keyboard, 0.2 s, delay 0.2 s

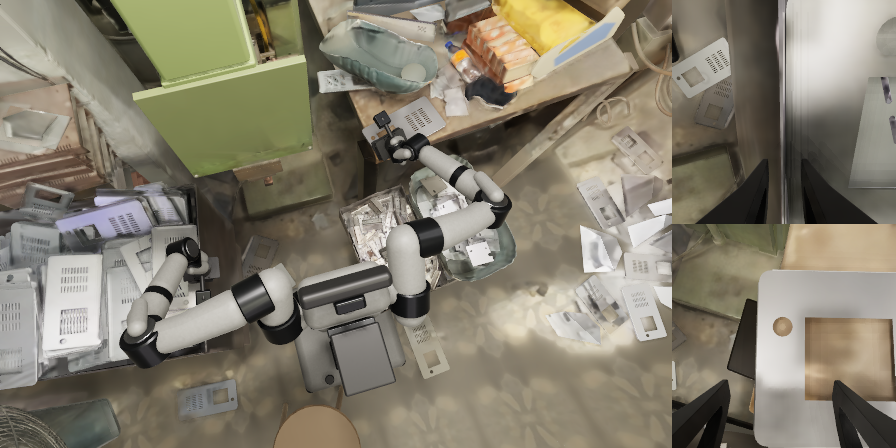R 153 1245 643, -28 82 50, 85 -2 52, 61. L -426 1266 189, -29 95 -15, -94 -31 -15, 19. Camera 1302, 0 96 28, 100 0 0

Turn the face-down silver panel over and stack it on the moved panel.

L> f1 w4
